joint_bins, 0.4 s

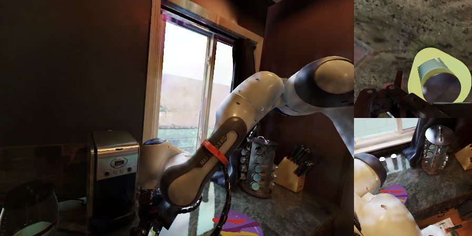R joints 20 28 25 -116 -20 141 23, 428 419 69, -1 -1 -100, -56 83 0, 88. Camera 41 577 528, 86 -51 -10, -50 -86 8

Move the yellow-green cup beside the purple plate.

128 128 128 128 128 128 128 243
